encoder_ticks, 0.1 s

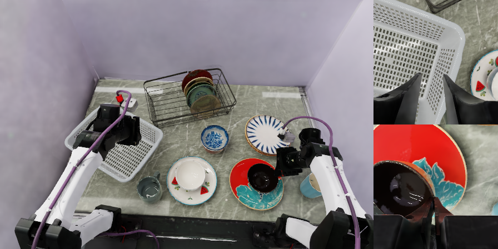R joints -11 69 49 -54 -20 -19, 211 -298 95, 30 28 -91, 22 -95 -22, 4. L joints -8 64 58 -40 7 -2, 292 245 191, 67 -21 -71, -19 -97 11, 36. Camera -122 24 903, 55 3 -83, 5 -100 -1
1923,2836,2601,1431,1821,1837,4,1962,2772,2707,1595,2127,2028,36

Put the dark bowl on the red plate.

1923,2866,2568,1478,1782,1830,0,1962,2772,2707,1595,2127,2028,36
